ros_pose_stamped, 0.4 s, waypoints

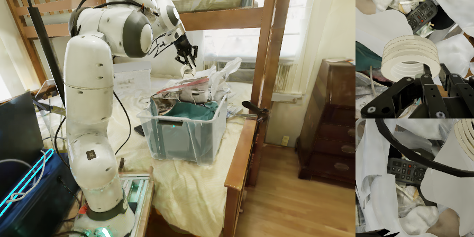R 619 -302 438, 12 -40 -91, 28 -87 41, 15. Camera -413 -287 672, 88 7 -47, 5 -100 -6
pose: {position: {x: 0.6190, y: -0.3019, z: 0.4377}, orientation: {x: 0.966, y: 0.151, z: 0.027, w: 0.209}}
gripper: {position: 0.0149}

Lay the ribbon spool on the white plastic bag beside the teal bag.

pose: {position: {x: 0.5965, y: -0.3012, z: 0.3967}, orientation: {x: 0.966, y: 0.118, z: 0.032, w: 0.226}}
gripper: {position: 0.0000}
